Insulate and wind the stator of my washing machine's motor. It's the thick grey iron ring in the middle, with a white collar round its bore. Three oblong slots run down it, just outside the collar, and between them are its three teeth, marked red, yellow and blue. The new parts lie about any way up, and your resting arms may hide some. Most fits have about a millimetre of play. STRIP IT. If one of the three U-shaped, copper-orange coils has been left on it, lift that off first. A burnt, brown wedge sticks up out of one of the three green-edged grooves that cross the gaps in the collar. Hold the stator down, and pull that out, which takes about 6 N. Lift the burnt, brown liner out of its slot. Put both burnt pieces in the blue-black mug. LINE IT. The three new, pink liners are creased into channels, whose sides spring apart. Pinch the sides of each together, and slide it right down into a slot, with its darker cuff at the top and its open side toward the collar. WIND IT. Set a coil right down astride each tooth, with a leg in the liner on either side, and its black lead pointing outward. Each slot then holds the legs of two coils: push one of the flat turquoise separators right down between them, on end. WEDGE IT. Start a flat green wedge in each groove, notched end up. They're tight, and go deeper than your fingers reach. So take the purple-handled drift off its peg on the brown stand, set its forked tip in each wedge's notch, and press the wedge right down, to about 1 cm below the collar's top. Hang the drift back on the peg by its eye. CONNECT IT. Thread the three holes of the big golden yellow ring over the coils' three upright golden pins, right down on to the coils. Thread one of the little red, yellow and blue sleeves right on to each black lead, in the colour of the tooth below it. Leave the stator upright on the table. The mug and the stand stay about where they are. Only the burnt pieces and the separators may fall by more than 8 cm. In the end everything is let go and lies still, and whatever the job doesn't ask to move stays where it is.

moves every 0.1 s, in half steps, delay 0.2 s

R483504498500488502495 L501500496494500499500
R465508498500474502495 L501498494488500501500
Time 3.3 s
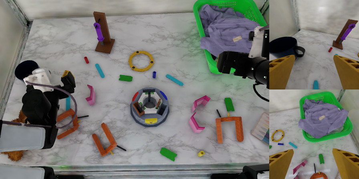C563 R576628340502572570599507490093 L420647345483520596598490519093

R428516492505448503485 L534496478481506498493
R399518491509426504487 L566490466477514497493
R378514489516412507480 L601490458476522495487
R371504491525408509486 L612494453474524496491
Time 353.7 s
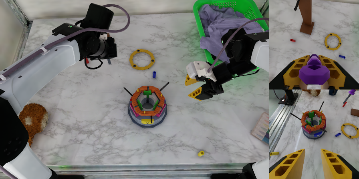C563 R536644324427567487483501599036 L473635357500585552599494509019

L536428381504454518490
L539440386514458515490
L542458390520460514490
L543498385520470516490
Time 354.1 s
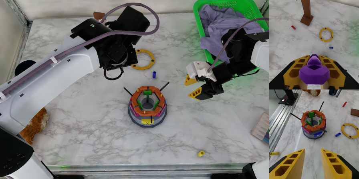C563 R536644324427567487483501599036 L487623341491584554597495523019

L545522383523478519490
L532546406519486520490
L515562433515488521490
L490564467509488522490
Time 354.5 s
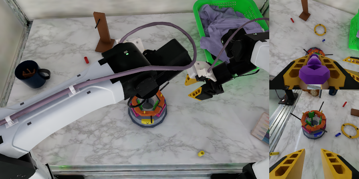C563 R536644324427567487483501599036 L501621321490578562596491527019

L478558493509488521490
L480544501506492519490
L486528503506494517490
L493514506508494515490
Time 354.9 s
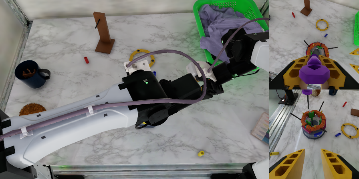C563 R536644324427567487483501599036 L499629316484576562595496530019

L493512504508496515490
L493514504506496515490
L491514504506496515490
L493514504503496514490
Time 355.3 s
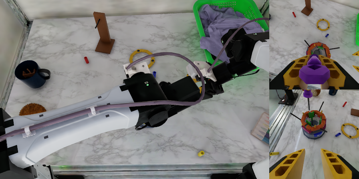C563 R536644324427567487483501599036 L499629317484575564595495531019

L496508499502498510490
L495500497501500506490
L495494495
L495494495
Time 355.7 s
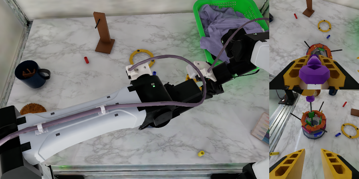C563 R536644324427567487483501599036 L499632318480573565595498532019

L495496497
L497496497
hold
hold
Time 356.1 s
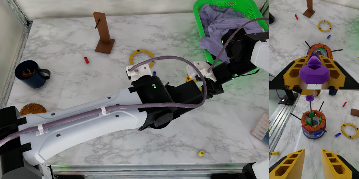C563 R536644324427567487483501599036 L499631318478573565595499532019

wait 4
L498508500
L499518502
L498530500498500500490
L498542499496500501490
L500546498
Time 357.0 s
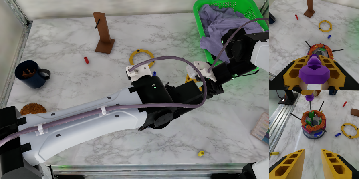C563 R536644324427567487483501599036 L498632317478573564595501532019

L504550499
L506552501
L506554501
L506564499493500496490
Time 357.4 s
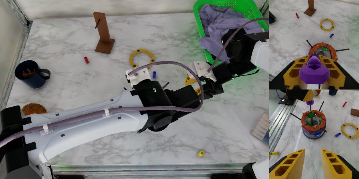C563 R536644324427567487483501599036 L497635317476572565595503532019

L508576498491500496490
L509584496487500497490
L511592493483500498490
L511592493481498496490
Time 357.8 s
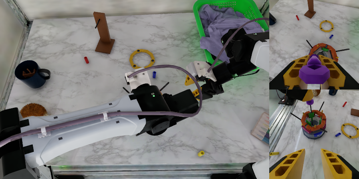C563 R536644324427567487483501599036 L496635317477569568595501531019

L511592495481498496490
L511592495481498496490
L511592495481498496490
L511592495479498497490
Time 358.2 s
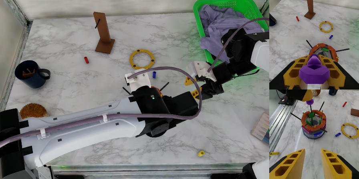C563 R536644324427567487483501599036 L496635317477568569595501530019

L511592495479498497490
L511592495479498497490
L511592495479496497490
L511592495479496497490
L511592495479496497490
L511592495479496497490
L509592496479496497490
L511592495479496497490
L500500500500500500490
hold
L502504500
L501504504
L500504502
L500502500
L502500500500500500490
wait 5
L498494499
L496488499
L496482499
L496478499
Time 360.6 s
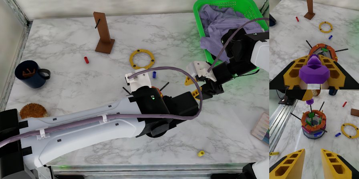C563 R536644324427567487483501599036 L497634317477568570595501530019

L498478499
L498482499
L495492497
L493500496
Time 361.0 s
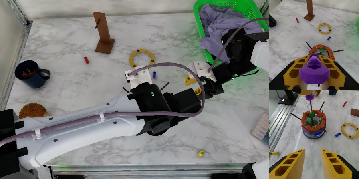C563 R536644324427567487483501599036 L498630317478568570595499530019

L493504496
L495504497
L495504497
L497504497
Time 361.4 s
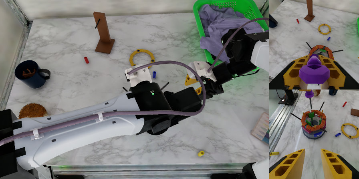C563 R536644324427567487483501599036 L497630317478568570595500530019

L498504499
L498504499
hold
hold
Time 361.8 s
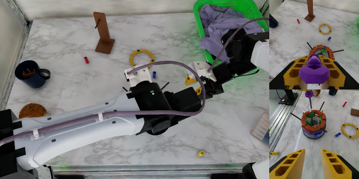C563 R536644324427567487483501599036 L497630317477568570595501530019

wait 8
L502504501496500499490
L505508505493498496490
L506508507490496494490
L510508508488496491490
L508502508489496490490
L504496507494496491490
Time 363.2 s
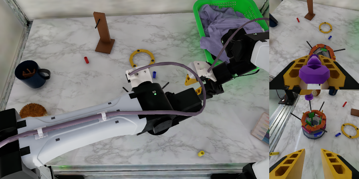C563 R536644324427567487483501599036 L497632316477570568595502530019

L501496506496498493490
L503494505497498495490
L503494505497498495490
L501494506497498495490
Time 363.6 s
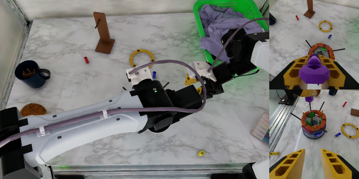C563 R536644324427567487483501599036 L498632317477572566595501531019

L501494506
L499496504
hold
hold
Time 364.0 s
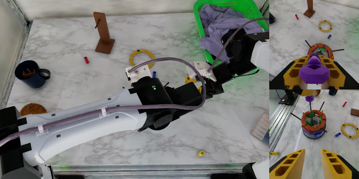C563 R536644324427567487483501599036 L498632317478573565595499532019

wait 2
L500508500
L500518502
L500530500
L500540498498500500490
L501546498
